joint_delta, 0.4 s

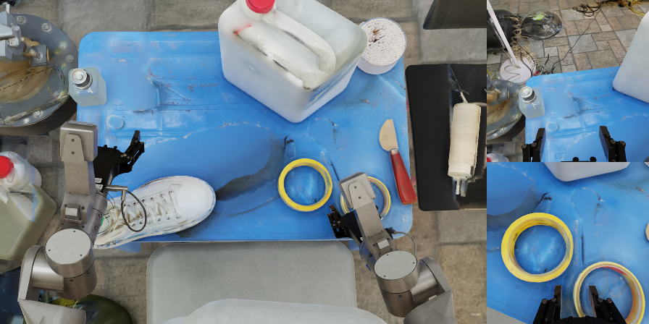R joints -32 20 -18 -95 6 22 -2, 257 -176 25, 55 20 -81, 35 -94 1, 35. L joints 36 14 3 -121 -10 29 1, 365 224 215, 81 -14 -57, -15 -99 2, 70. Camera 124 19 1271, 18 -1 -98, -3 -100 0

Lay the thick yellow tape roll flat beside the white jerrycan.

R519503503426507583507507
